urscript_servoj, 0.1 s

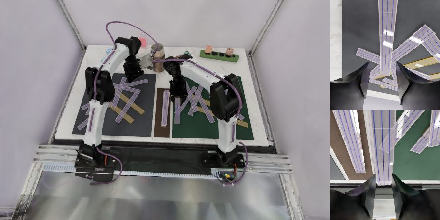R joints 34 113 95 -72 1 36, 275 -90 95, 1 0 -100, -1 -100 0, 27. L joints -19 141 135 -78 0 54, 465 180 68, 9 -3 -100, -95 -30 -8, 44. Camera -199 -35 866, 49 1 -87, 1 -100 -1
servoj([0.5930, 1.9763, 1.6596, -1.2585, 0.0190, 0.6262]) # right
rq_move(174) # right
servoj([-0.3264, 2.4678, 2.3591, -1.3614, -0.0082, 0.9438]) # left
rq_move(124) # left

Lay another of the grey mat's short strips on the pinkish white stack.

servoj([0.5920, 2.0260, 1.7628, -1.3290, 0.0107, 0.6799]) # right
rq_move(193) # right
rq_move(121) # left
